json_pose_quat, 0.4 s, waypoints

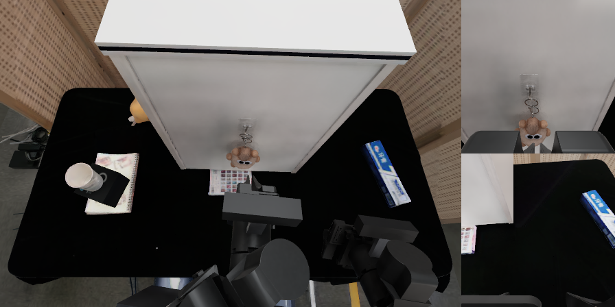R 332 -249 213, 73 1 -69, 1 -100 0, 73. L 394 -9 369, 97 6 -25, 5 -100 -3, 6. Camera 277 16 800, 37 5 -93, 14 -99 1
{"right": {"position": [0.332, -0.249, 0.213], "rotation": [0.002, -0.919, -0.006, -0.395], "gripper": 0.073}, "left": {"position": [0.394, -0.009, 0.369], "rotation": [0.026, -0.790, -0.011, -0.613], "gripper": 0.006}}

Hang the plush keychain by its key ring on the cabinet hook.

{"right": {"position": [0.331, -0.249, 0.213]}, "left": {"position": [0.392, -0.011, 0.368], "rotation": [0.021, -0.791, -0.014, -0.611], "gripper": 0.007}}
